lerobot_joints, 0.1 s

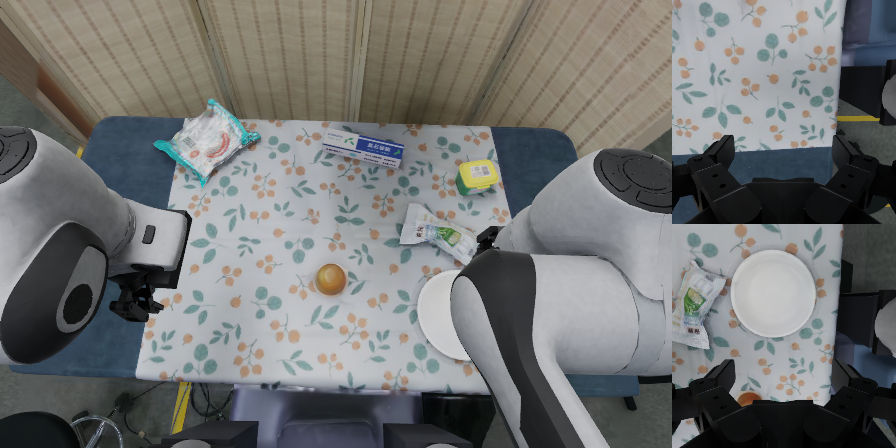R joints -1 -40 1 -154 0 112 45, 321 -255 299, -5 -1 -100, -100 0 5, 85. L joints -1 -40 -1 -153 0 113 45, 331 239 309, -1 2 -100, -100 4 1, 85. Camera 193 -17 864, 39 -1 -92, 1 -100 2
{"right_j1.pos": -1.0, "right_j2.pos": -39.9, "right_j3.pos": 0.8, "right_j4.pos": -154.3, "right_j5.pos": -0.2, "right_j6.pos": 111.8, "right_j7.pos": 44.6, "right_grip.pos": 100, "left_j1.pos": -1.0, "left_j2.pos": -39.7, "left_j3.pos": -1.1, "left_j4.pos": -153.3, "left_j5.pos": 0.1, "left_j6.pos": 112.6, "left_j7.pos": 45.0, "left_grip.pos": 100}

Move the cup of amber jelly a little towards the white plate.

{"right_j1.pos": 0.4, "right_j2.pos": -37.4, "right_j3.pos": 2.9, "right_j4.pos": -154.5, "right_j5.pos": 1.4, "right_j6.pos": 114.5, "right_j7.pos": 47.0, "right_grip.pos": 100, "left_j1.pos": -1.0, "left_j2.pos": -39.7, "left_j3.pos": -1.1, "left_j4.pos": -153.3, "left_j5.pos": 0.1, "left_j6.pos": 112.6, "left_j7.pos": 45.0, "left_grip.pos": 100}
